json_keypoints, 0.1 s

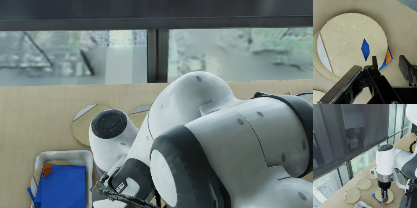R 462 271 52, -1 -1 -100, -51 86 -1, 39. Camera -10 190 1211, 53 0 -85, -1 -100 0
{"arm": {"points": [463.4, 272.7, 172.3, 477.0, 245.6, 52.5, 446.9, 296.6, 52.2]}}

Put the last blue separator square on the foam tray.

{"arm": {"points": [464.9, 275.6, 158.9, 479.7, 249.4, 38.9, 449.3, 301.3, 38.9]}}
